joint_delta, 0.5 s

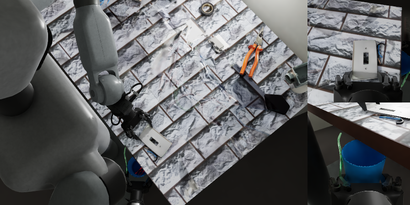R joints 64 -75 -138 84 -8 33 -40, 86 -198 -116, 54 61 -58, 75 -66 0, 79. L joints -5 -73 100 -113 -77 22 -37, 183 -123 12, 11 -54 -83, -98 -20 0, 65. Camera 106 -268 1149, 15 18 -97, 78 -63 0

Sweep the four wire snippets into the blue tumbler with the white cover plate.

R500500500500500500500460 L497496505501509501510459
